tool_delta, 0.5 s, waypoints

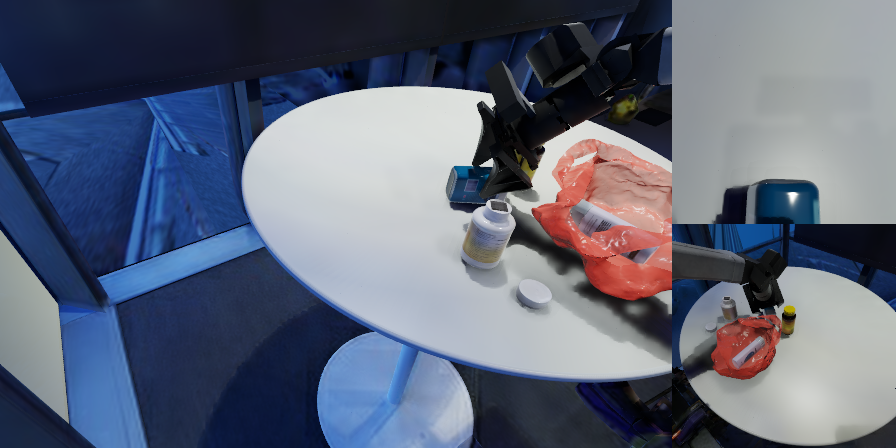R 263 326 530, -63 75 22, 3 -26 97, 69. Camera 371, 2 64 77, 100 -4 0

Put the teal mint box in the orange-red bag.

R499500500500500500458
